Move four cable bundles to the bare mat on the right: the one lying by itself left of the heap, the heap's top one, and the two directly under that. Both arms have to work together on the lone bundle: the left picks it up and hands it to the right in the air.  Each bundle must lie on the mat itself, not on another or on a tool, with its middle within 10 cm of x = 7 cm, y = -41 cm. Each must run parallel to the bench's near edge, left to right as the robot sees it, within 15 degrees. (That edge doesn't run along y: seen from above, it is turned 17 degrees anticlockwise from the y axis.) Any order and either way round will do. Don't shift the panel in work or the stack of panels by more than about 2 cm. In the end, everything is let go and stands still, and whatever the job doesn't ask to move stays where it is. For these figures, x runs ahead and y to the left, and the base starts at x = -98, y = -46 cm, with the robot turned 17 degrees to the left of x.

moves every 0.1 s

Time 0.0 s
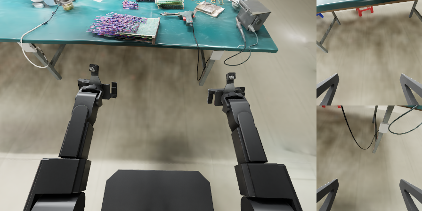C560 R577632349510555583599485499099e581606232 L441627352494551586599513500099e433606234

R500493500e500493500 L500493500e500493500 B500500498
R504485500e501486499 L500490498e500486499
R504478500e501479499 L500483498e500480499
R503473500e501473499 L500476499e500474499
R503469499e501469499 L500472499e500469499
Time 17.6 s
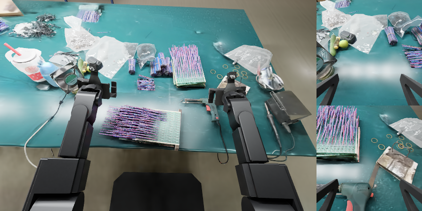C560 R584628345512555582599484496099e586603228 L447623351495551586599513498100e437604233

B520506500
B520506500
B520506500
B520505500
B520505500
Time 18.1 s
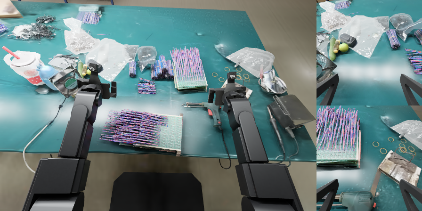C560 R576629352510555583599484498099e581604235 L440624356494551586599513500100e431604238

B520505500
B520505500
B520506500
B520506500
B519506500
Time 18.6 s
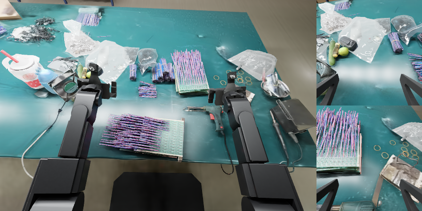C560 R577633347510555583599484498099e581608230 L441628351494551586599513499100e432609233

B519505500
B519505500
B520505500
B520505500
B520506500
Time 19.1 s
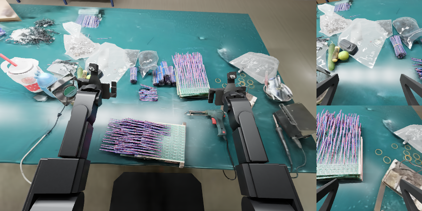C560 R579632347512555582599484497099e581607230 L442627353495551586599513498100e432607235

B520506500
B520506500
B520505500
B520505500
B520505500
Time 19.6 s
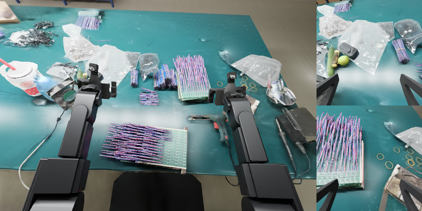C560 R575632347511555583599484498099e579607230 L439627351494551586599513499100e430607233

B520505500
B520506500
B519506500
B519506500
B519505500
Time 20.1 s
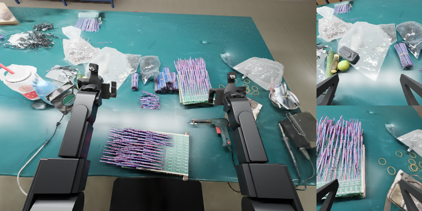C560 R575631347511555583599484498099e579606230 L439626351494551586599513499100e430606233

B520505500
B520505500
B520505500
B515504500
B510503500
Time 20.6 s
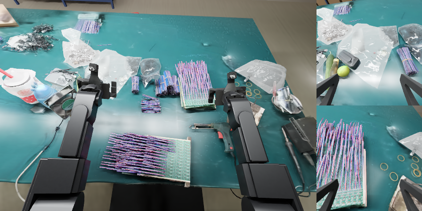C561 R572630348510555583599484499099e577605231 L436625351493551586599513500100e428605233

B506502500
hold
hold
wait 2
L509501501497499499500
L517502502494498498500
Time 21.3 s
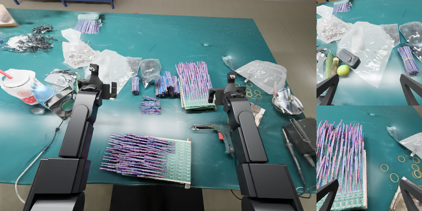C561 R572630348510555583599484499099e577605231 L436626350493553584599513500100e428605233

L529503504491497496492
L536499509489496495492
L542497512487495494491
L544499512485495494500
L542500511485495494493
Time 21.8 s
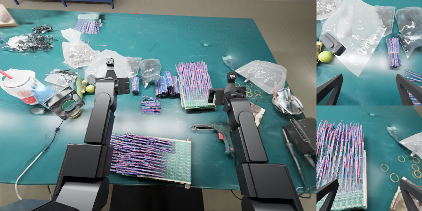C561 R572630348510555583599484499099e577605231 L452630352489575565599506510085e443606244

L538501510485495494500
L534503508486496495494e515490532
L532504508488497496500e509488531
L527507509489498497500
L523510508489497497500
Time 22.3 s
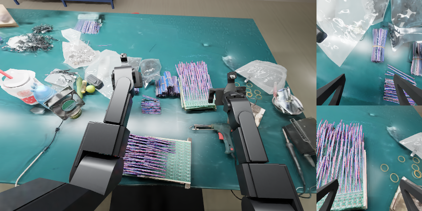C561 R572630348510555583599484499099e577605231 L465633354490589545598502518078e451602258

L522512508491498497500
L515513508493498498500e501489522
L506513506494498498500e493490519
L501510506495501501500
L491505505497500502500
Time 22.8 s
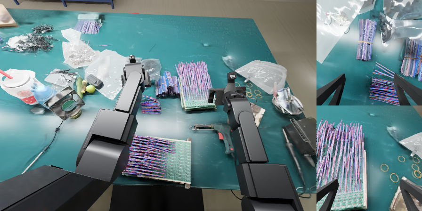C561 R572630348510555583599484499099e577605231 L473639356493594535598499521078e455598265

L493501503
L493498502
L494497503
L494497503
L494497503
L495497502
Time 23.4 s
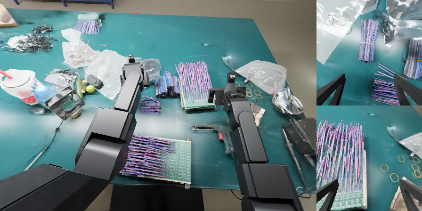C561 R572630348510555583599484499099e577605231 L471639357492594534598500521078e454598266

L498498502
hold
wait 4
L498507504500501500500
L496515509500503500500
L491523511499504500500
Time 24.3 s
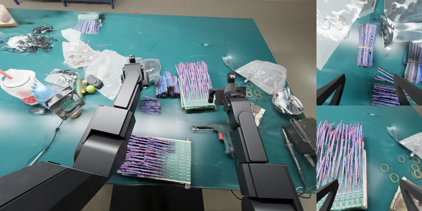C561 R572630348510555583599484499099e577605231 L471641359493593535598500518078e453597268

L489527512499505500500
L490528509498503501500e488489516
L491528506e492488517
L493524505498501503500
L499521502
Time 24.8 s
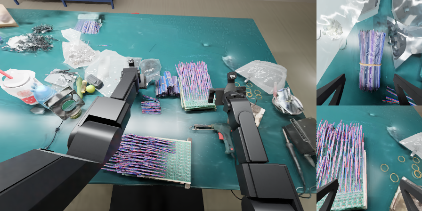C561 R572630348510555583599484499099e577605231 L467654366494593536599501513078e449592276

L502517500
L503513500
L504507500
L504502499
L505500499500500498476
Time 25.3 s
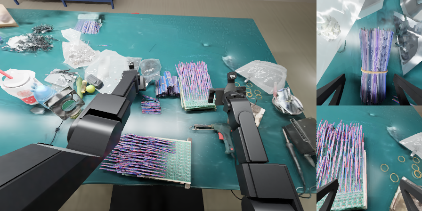C561 R572630348510555583599484499099e577605231 L466658366493594535599502513072e449590279

L505500499500500498476
L505500499500499499489
L505499499
L504500499
L505500499
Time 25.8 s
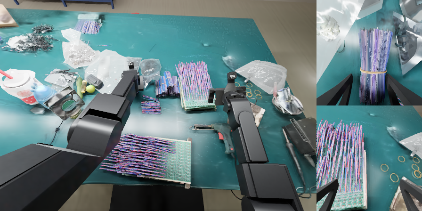C561 R572630348510555583599484499099e577605231 L466658367494594535599502513054e449590279

L504500499
L504500499
L503500499500500499460
L501500499500500500460
L499500499500500500470
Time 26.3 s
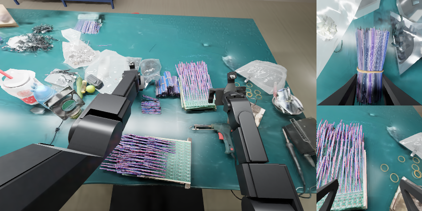C561 R572630348510555583599484499099e577605231 L467658367495594535599501513038e450590279

L501499500500500500473
L499499500500500500474
L501499500500500500475
L499499500500500500475
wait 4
R496497496499498503500 L500490499
R493494492499497507500 L499481499
R492489489499496511500 L500467502503501497490
